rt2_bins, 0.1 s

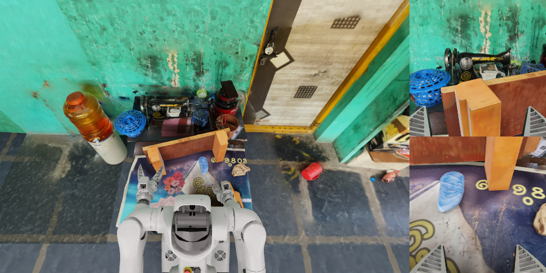R 307 -160 87, 67 13 -73, 18 -98 -1, 87. L 350 257 287, 95 -1 -32, -2 -100 -2, 118. Camera -163 -19 1507, 51 -3 -86, -1 -100 3

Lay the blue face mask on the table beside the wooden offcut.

0 136 136 128 128 128 128 68 128 128 128 128 128 128 3
